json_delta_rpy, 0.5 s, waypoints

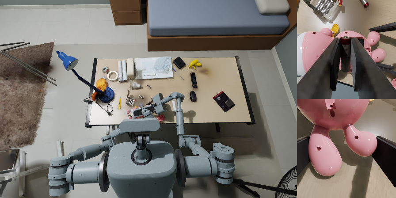R 467 -58 21, -9 64 -76, 98 21 6, 81. L 439 10 121, 39 15 -91, 25 -97 -5, 13. Camera 23 -27 1402, 36 -2 -93, -5 -100 0

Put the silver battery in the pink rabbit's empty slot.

{"right": {"position": {"x": 0.0, "y": 0.0, "z": 0.1}, "grip": 0.87}, "left": {"position": {"x": 5.1, "y": -3.4, "z": -19.5}, "rotation": {"roll": 0.3, "pitch": 0.2, "yaw": -0.2}, "grip": 0.11}}
